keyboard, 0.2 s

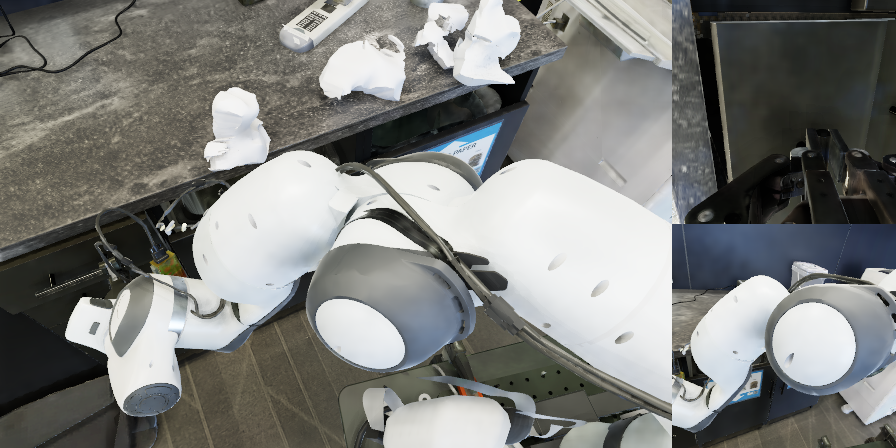R -398 788 388, -47 43 77, 19 90 -38, 13. Camera 685, 0 85 52, 100 0 0

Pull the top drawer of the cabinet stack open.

> d11 s23 k2 q1 x12
